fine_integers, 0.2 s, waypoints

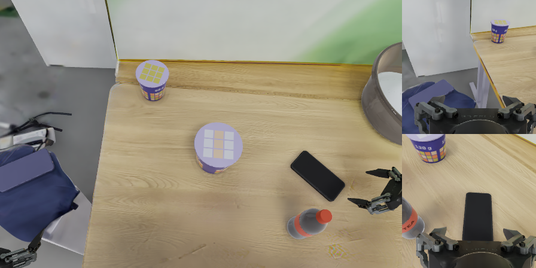R 368 -509 125, 41 40 -82, 70 -71 1, 99. L 299 323 144, 79 -22 -58, -28 -96 -1, 103. Camera 154 7 907, 43 -12 -90, -6 -99 10
36774,-50869,12504,-25899,-10677,-8168,9901,29880,32341,14406,26600,-3802,13780,10320

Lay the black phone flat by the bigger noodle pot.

39890,-49767,8099,-26401,-10184,-7962,9988,29880,32341,14406,26600,-3802,13780,10320
